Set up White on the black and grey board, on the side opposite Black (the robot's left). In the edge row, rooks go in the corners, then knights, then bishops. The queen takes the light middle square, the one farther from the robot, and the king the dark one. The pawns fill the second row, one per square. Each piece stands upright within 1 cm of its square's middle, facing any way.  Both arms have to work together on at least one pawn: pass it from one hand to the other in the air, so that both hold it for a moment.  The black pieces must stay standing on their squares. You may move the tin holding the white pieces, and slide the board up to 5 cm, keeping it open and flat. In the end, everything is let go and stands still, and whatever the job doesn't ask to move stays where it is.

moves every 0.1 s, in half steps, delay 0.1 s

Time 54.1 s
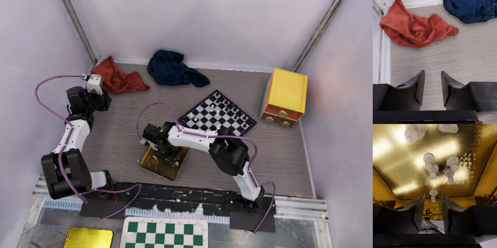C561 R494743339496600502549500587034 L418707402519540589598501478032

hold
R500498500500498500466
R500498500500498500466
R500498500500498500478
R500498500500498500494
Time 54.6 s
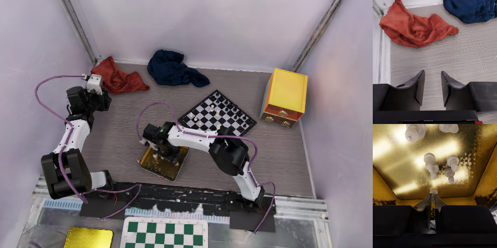C561 R494743338496600502549500587007 L418707402519540589598501478032

R500498500500498500494
R500498500500500500494
R500482500
R500466500
R509426496497504495494
R514388493497510495494
R522364518499520498494
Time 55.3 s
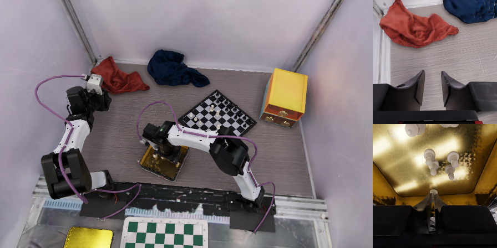C561 R495740338498600501549500587007 L418707402519540589598501478032

R537358539500528500494
R567386575501538502494
R585416601503544503494
R601448611502546501494
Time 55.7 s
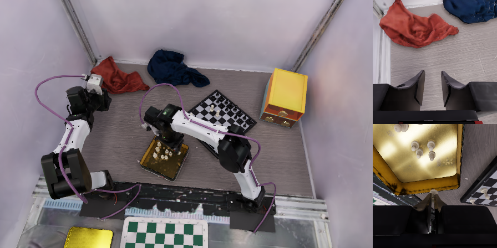C561 R499725347497600501560501580007 L418707402519540589598501478032

R598464614502546501494
R590472616503542503494
R585482619504540501494
R578512620502534501494
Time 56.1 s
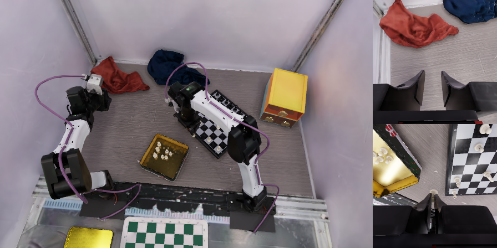C561 R515720367496600504580501561007 L418707402519540589598501478032

R575540619502530501494
R554568584500518500494
R530582559502508501494
R504570534
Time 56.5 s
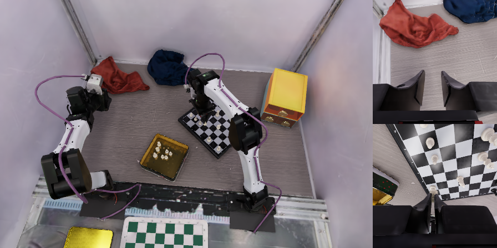C561 R529726383498600503590501544007 L418707402519540589598501478032

R492562514504496501494
R490550508
R490542506
R492534506502494501494
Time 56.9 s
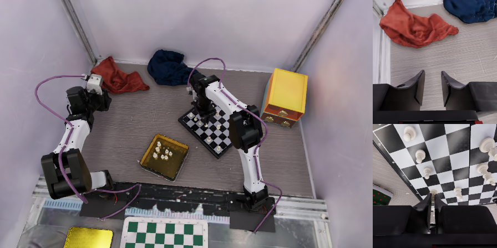C561 R530735385498600503590501543007 L418707402519540589598501478032

R492526506
R492520506
R493522502
R494522498
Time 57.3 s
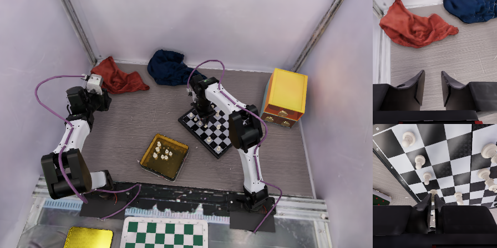C561 R529737385497600504590501543007 L418707402519540589598501478032

R495522497
R494518498
R494516498
R494512498
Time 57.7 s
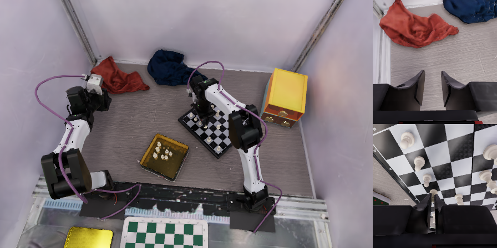C561 R530738385497600504590501543007 L418707402519540589598501478032

R494512498
R495512497
R497512497
R497508497
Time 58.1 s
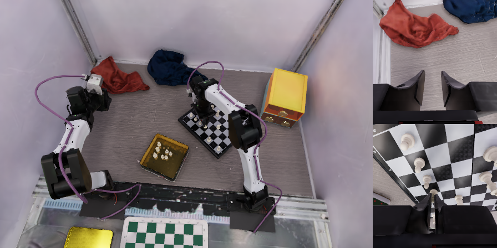C561 R529739385497600504590501544007 L418707402519540589598501478032

R497504497
hold
hold
hold
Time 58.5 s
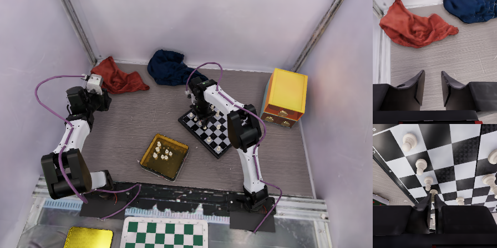C561 R529740385498600504589500545007 L418707402519540589598501478032

hold
R500498500500502500518
R500498500500502500518
R500496500500502500516
R500498500
R500498500
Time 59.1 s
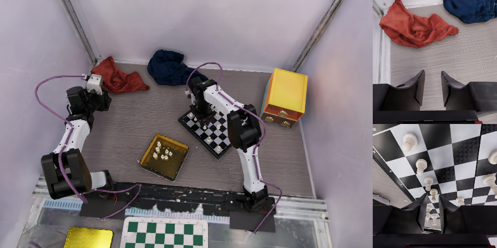C561 R529740385498600504589500545024 L418707402519540589598501478032

R500496500
hold
R500480500
R499464502
R495424495500500500500
R490390491
R447398464507494504500
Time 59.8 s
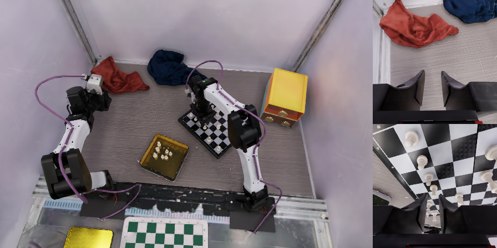C561 R529736385498600503589500546024 L418707402519540589598501478032

R407418437511490505500
R377448408513486507500
R365458401516484508500
R371466407518488511500
